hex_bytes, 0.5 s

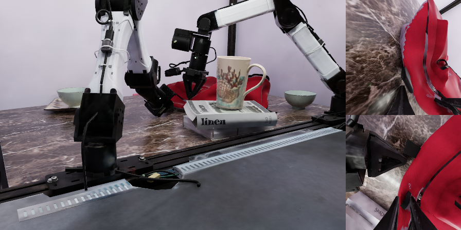R 63 201 1062, -20 98 -4, 39 11 92, 23. L -8 257 1079, 45 55 70, 68 -72 13, 0. Camera 269, 0 25 97, 100 1 0

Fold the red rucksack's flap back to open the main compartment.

6617C353B6667B648DBEF8848A36DC80280982AFFF
